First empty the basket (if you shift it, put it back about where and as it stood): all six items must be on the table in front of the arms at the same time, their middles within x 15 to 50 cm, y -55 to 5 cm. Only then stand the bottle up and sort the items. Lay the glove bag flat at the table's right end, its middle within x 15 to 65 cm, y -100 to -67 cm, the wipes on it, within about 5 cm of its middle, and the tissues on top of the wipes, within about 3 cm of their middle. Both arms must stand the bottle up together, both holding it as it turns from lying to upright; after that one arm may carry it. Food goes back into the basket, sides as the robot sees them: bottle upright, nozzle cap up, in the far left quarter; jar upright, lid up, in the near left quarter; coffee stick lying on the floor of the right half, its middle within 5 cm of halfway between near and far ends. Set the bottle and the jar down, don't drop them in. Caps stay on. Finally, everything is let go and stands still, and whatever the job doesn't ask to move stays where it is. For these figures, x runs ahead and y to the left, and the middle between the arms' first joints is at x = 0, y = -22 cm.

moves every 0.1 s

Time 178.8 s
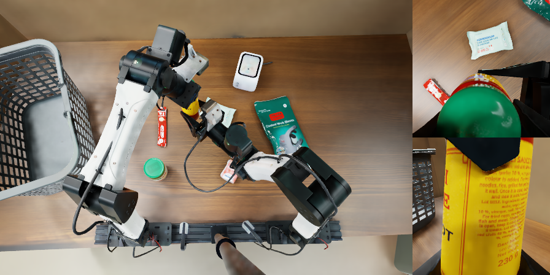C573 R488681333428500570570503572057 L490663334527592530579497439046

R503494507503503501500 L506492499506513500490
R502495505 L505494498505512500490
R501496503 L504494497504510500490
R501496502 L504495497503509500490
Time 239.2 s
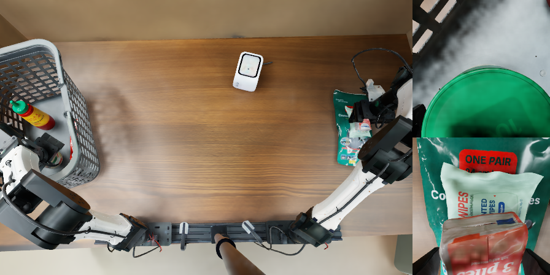C573 R638715334498600499600502498070 L368712299466593517550503587092

R500484500 L504473500
R500476501 L504458500
R503470505 L498441504505500505500
R504474507503500498500 L494444506507500507500
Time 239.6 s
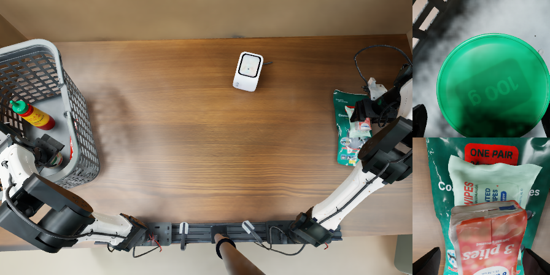C573 R637711333497600497600503498070 L371706297471595513550503587092

R504471506503500498500 L497440508507500507500
R502468504 L503438506505501504500
R503463505503500498500 L506427509505501505500
R503461505504500497500 L506417514506501507500
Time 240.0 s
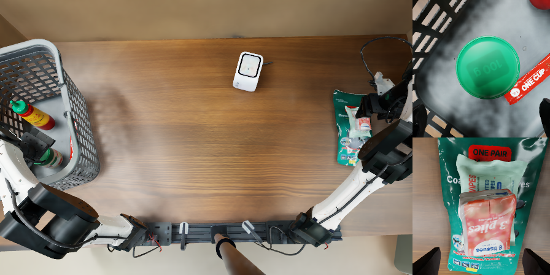C573 R637702333498600498600502498070 L373691296472595513550503587092

R504460506505500496500 L508415515506501507500
R503460505505500497500 L508417513506500507500
R503465504505500496500 L507427510506500507500
R502474504505500497500 L506441509505500506500
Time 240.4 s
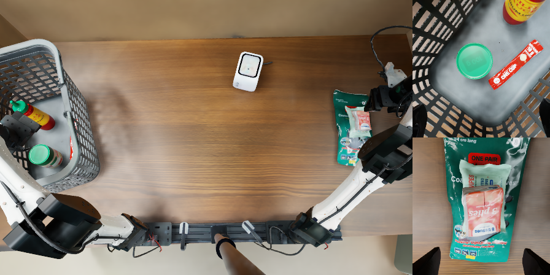C573 R638691334500600502600500498070 L376667299469594516550502587092

R501481502503500498500 L506456507503500504500
R501480502504500497500 L504466507502500503500
R501484503504500497500 L502478506
R500480501504500497500 L504473506
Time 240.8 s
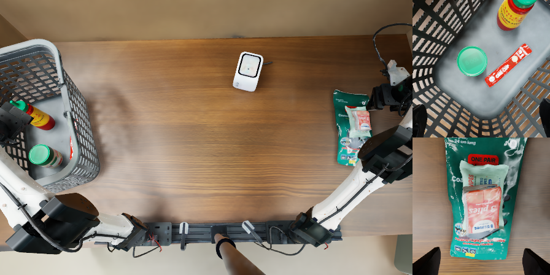C573 R638689334501600503600499498070 L377658300468593516549502587092

R500473501506500496500 L507465505
R500473501506500496500 L504470507502501503500
R499475501505500496500 L501481506503500504500
R499475501505500496500 L501492503
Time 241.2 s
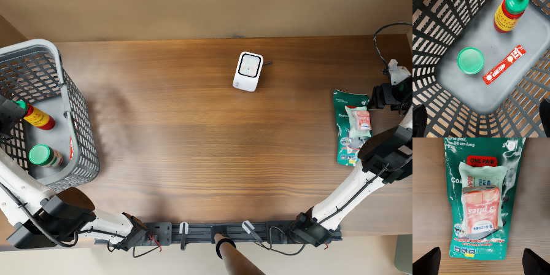C573 R638688335502600503600498498070 L378651301467593517549502587092

R500476501505500496500 L502494502
R499477501505500497500 L502495503
R499477500505500497500 L502495503
R499480501505500497500 L502495502
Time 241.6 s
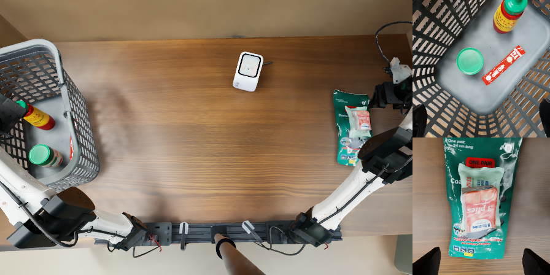C573 R639685335503600505600497498070 L378651302466592517549502587092

R498484500504500498500 L501496500
R498490500 L501497500
R499497500
R500502501
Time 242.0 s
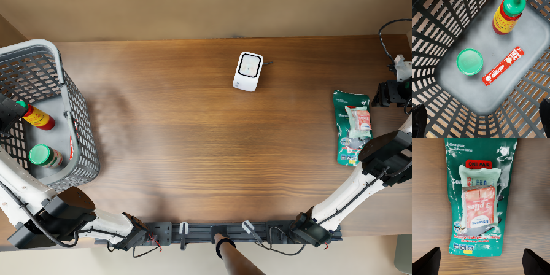C573 R638681334505600508600495498070 L379650302465592518549502587092

R500503500
R500502500
R500503500
R500502500
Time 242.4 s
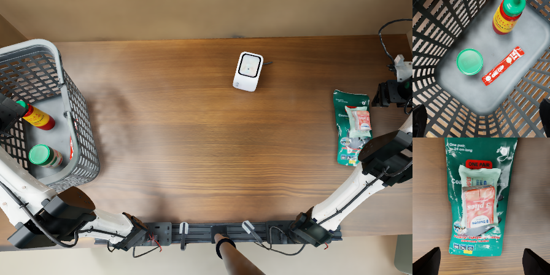C573 R638681334505600508600495498070 L379650302465592518550502587092

R500502500
R500502500
R500502500
R500502500
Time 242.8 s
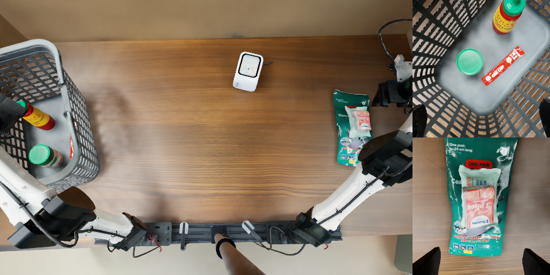C573 R638681334505600508600495498070 L379650302465592518550502587092

R500502500
R500502500
R500502500
R500502500
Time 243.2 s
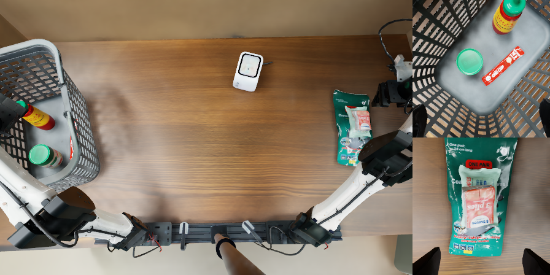C573 R638681334505600508600495498070 L379650302465592518550502587092

R500502500
R500502500
R500502500
R500502500
R499502500
R500502500
done
